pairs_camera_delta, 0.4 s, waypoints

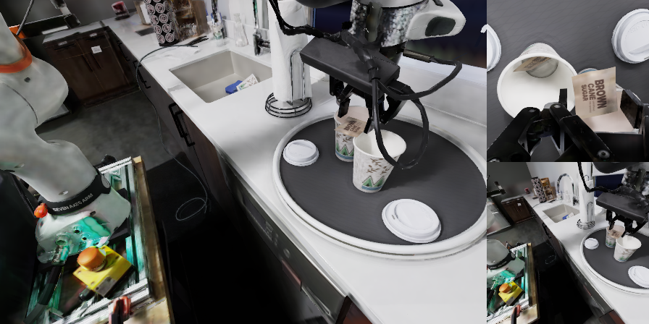R 223 -83 471, 16 61 77, -56 -59 58, 60. Camera 447, -15 -73 -67

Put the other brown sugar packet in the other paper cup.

position x=-31 y=+8 z=-17 rotation rx=+27.3 ry=+13.6 rz=+11.0 grip=+1
